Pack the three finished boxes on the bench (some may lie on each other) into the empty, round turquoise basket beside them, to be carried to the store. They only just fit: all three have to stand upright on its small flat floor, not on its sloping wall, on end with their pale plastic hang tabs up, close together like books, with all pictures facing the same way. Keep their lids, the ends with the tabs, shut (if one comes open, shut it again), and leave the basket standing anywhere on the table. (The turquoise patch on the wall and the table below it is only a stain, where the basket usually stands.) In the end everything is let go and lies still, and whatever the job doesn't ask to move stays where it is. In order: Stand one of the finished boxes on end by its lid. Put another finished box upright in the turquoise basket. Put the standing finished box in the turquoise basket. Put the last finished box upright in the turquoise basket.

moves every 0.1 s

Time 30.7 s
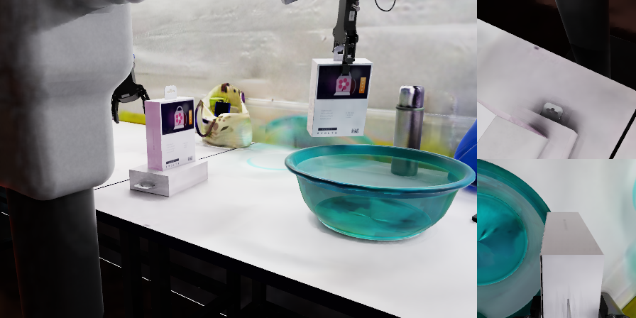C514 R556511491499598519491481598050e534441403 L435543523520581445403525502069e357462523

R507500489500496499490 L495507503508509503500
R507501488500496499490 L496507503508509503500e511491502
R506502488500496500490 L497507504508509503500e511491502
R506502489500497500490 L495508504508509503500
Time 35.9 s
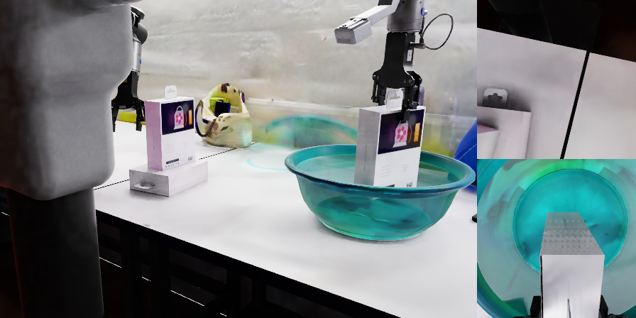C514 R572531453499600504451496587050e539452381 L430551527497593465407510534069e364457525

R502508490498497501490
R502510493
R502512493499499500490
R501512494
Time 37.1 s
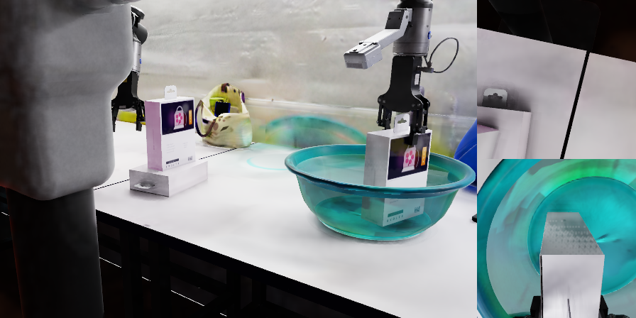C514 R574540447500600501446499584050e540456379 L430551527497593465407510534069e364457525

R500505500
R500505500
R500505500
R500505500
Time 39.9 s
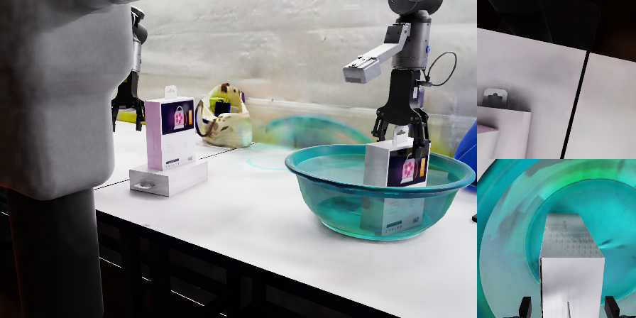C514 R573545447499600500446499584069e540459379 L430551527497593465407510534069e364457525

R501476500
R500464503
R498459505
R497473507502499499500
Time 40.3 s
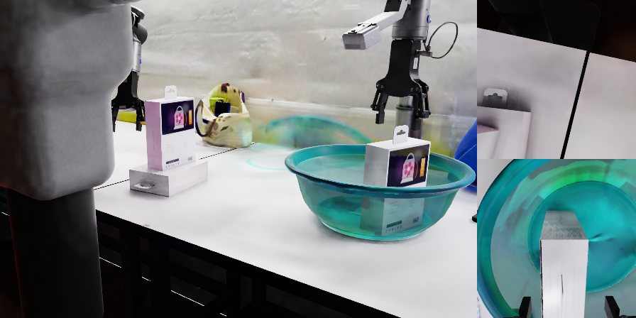C514 R572532448499600501446499584069e539455379 L430551527497593465407510534069e364457525

R498488506
R496497503500499499500
R496497503
R496497503
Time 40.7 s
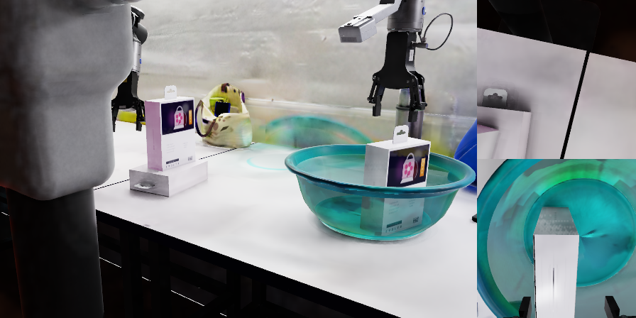C514 R571530449500600501445499584069e539453379 L430551527497593465407510534069e364457525

R497497503
R497498503501499500500
R497498503
R497498503e498493501
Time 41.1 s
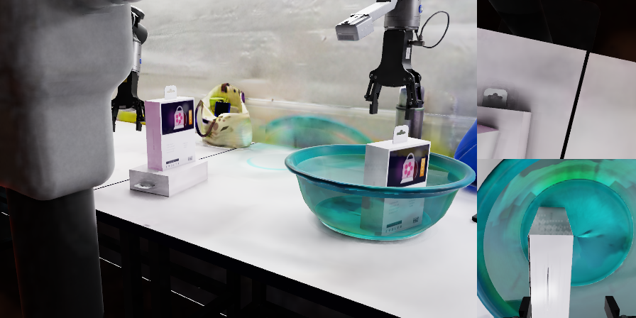C514 R570529450500600502444498583069e539453379 L430551527497593465407510534069e364457525

R497498503e498492502
R498497502
R497497503
R497498503500499499500
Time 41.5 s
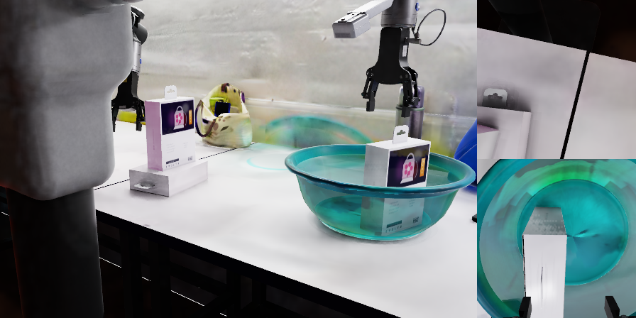C514 R569528452500600502444498583069e538451379 L430551527497593465407510534069e364457525

R497498502
R497498503
R498498503
R499499502
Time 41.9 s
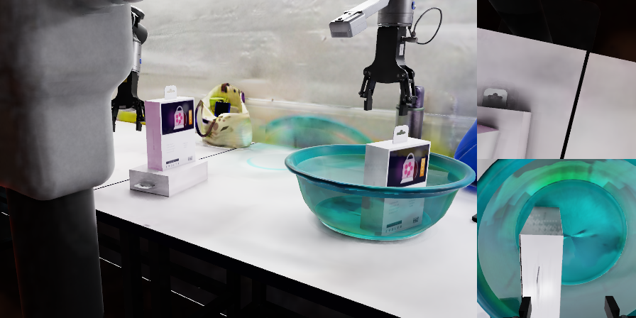C514 R568528452501600502444499583069e538450380 L430551527497593465407510534069e364457525

hold
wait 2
R498497504e500499501
R493492516501499498500e499494508
R486485533503498496500e498488518
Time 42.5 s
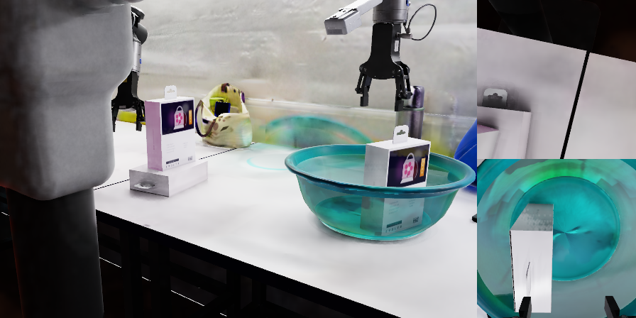C514 R566526457503600503444499583069e538448383 L430551527497593465407510534069e364457525

R475478548504496495500e495482527
R463473559504495494500e492478536
R450473566504493494500e488476543
R436475569504492494500e482475548
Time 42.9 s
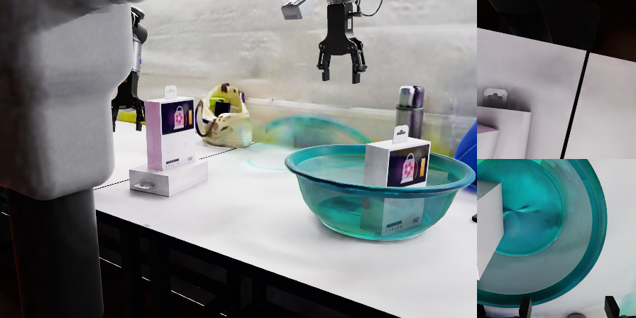C514 R549515482510599510439498579069e533440398 L430551527497593465407510534069e364457525

R424480567504492494500e477476551
R412486563504490495500e471478552
R403494554504490496500e466481552
R398501543503490496500e462484550
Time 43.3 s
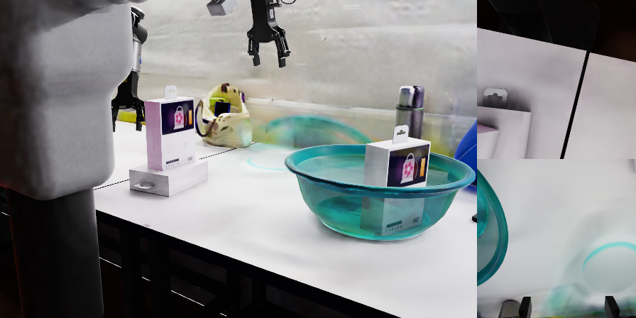C514 R513510506515597518431497572069e522431418 L430551527497593465407510534069e364457525

R398507530501489497500e459488547
R401513519500490498500e458492542
R410517509500492498500e460496536
R421519500500492499500e464499529
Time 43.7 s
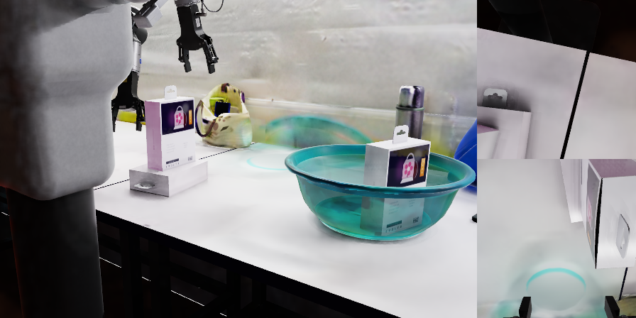C514 R475515513516597521423499563069e506428434 L430551527497593465407510534069e364457525

R435517495499493499500e469500522
R453514494499495499500e476501516
R472509496e486501509
R489504498e495501504
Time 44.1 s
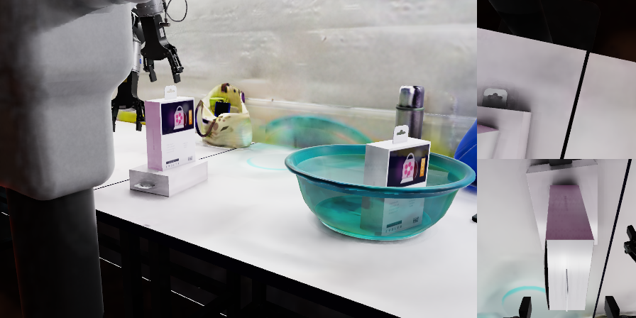C514 R458519511515597521419500559069e497428440 L430551527497593465407510534069e364457525

R497501499
hold
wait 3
R501506501
R502511503
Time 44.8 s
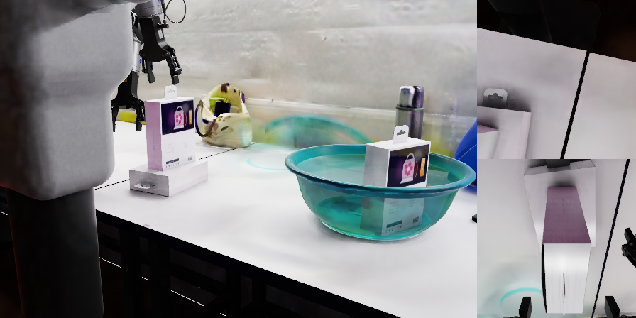C514 R458521511515597521419499559069e497429441 L430551527497593465407510534069e364457525

R503514502
R502513502
R502511502499499500500
R502510502
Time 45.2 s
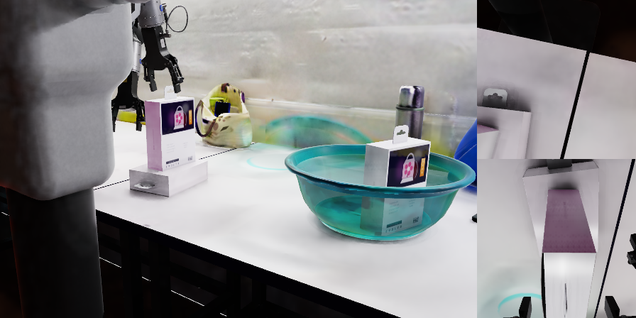C514 R459525512514597521419500558069e497431442 L430551527497593465407510534069e364457525

R502509502
R501509502
R501508502
R501507502
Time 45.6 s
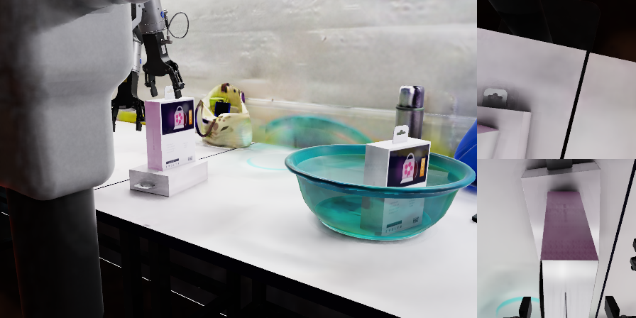C514 R459528513514597520419500558069e497432444 L430551527497593465407510534069e364457525

R502506502
R502505501
R502505501
R501505501e505508504
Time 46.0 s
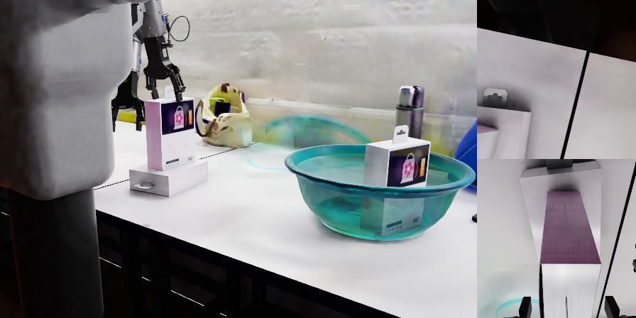C514 R459530513515597521419500558069e497433444 L430551527497593465407510534069e364457525

R501505501e505509504
R500505500
R501504501
R501504502
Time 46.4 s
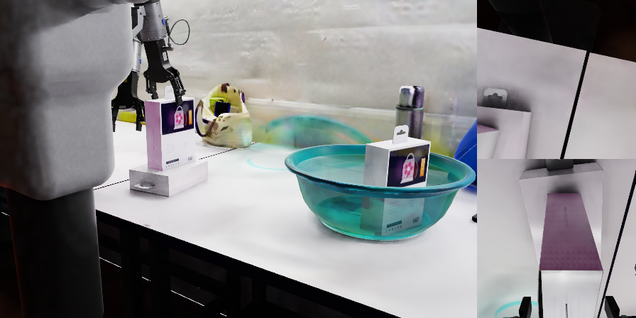C514 R459532513514597520419500558069e499435445 L430551527497593465407510534069e364457525

R502504502
R502504501
R501505501
R501505501
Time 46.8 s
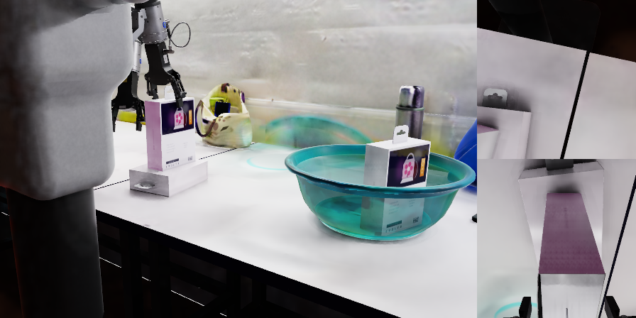C514 R459534514514597521419500558069e499436446 L430551527497593465407510534069e364457525

R501503501e504507503
R501501501e504506502
hold
hold
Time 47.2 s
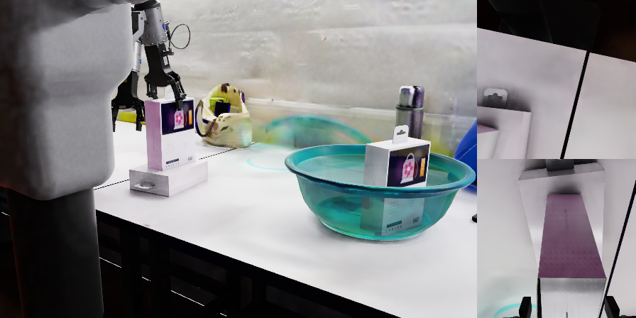C514 R459534514514597520419500558069e500438446 L430551527497593465407510534069e364457525

hold
R501500501500500499460
R501500501500500499460
R500500500500500500460
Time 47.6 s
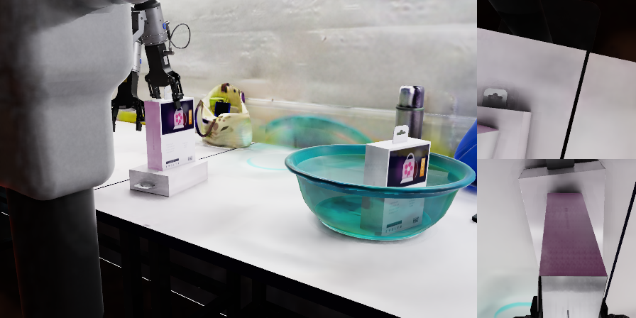C514 R460534514515597520419500558050e499438446 L430551527497593465407510534069e364457525

R500500500500500500460
R500500500500500500460
R500500500500500500460
R500488500
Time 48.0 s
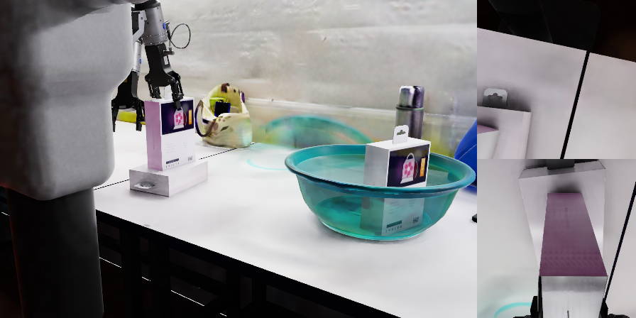C514 R460534514515597520419501558050e499437446 L430551527497593465407510534069e364457525

R500475500
R500479502
R500492502
hold
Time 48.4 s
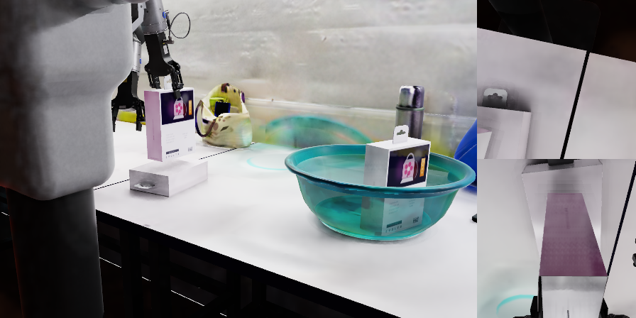C514 R460528514515597520419500558050e500435444 L430551527497593465407510534069e364457525

hold
R508496500e502497496
R530486500499502498490e508490488
R559473498499505495490e514481476
R581459493499507494490e519474463
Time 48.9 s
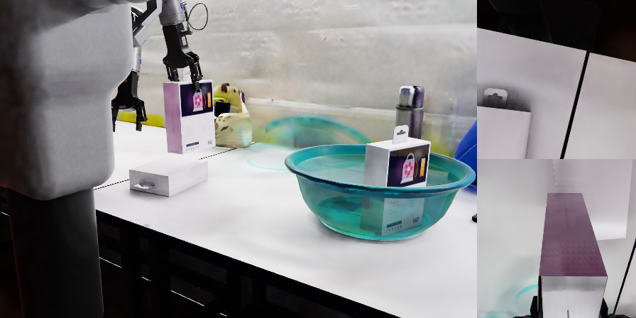C514 R476522512519597517421505561050e504430437 L430551527497593465407510534069e364457525

R594448484499508495490e521470451
R597442474500509497490e521471442
R592439464501509500490e520475436
R581443456502508502490e517481434
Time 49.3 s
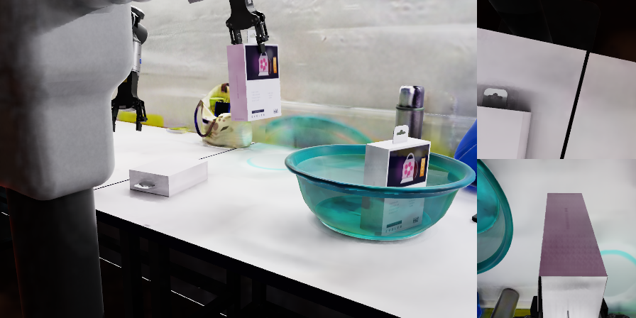C514 R512500499523597513427508568050e512420416 L430551527497593465407510534069e364457525

R568450455503506504490e514488438
R551460457503504505490e510494446
R536471466503503504490e507498458
R520483480503501502490e504500474
